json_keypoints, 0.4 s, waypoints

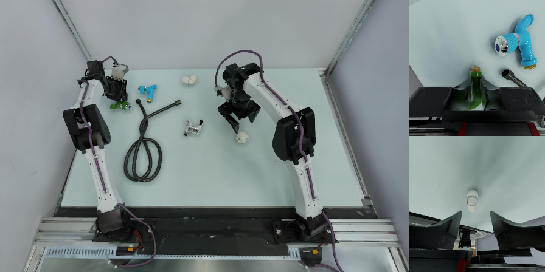R 383 -120 93, 3 1 -100, 62 -79 1, 74. L 591 419 18, 58 -23 -78, -38 -93 -1, 20. Camera -124 11 853, 51 2 -86, 1 -100 -2
{"right": {"points": [379.3, -121.4, 213.1, 354.1, -83.2, 92.5, 412.3, -157.5, 93.8]}, "left": {"points": [520.9, 446.0, 111.8, 583.6, 400.4, 18.1, 598.6, 437.1, 18.6]}}

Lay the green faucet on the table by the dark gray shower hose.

{"right": {"points": [373.5, -116.0, 211.0, 342.4, -79.4, 91.2, 401.3, -154.3, 90.8]}, "left": {"points": [520.5, 447.6, 113.6, 587.2, 411.9, 19.9, 594.7, 430.4, 20.4]}}
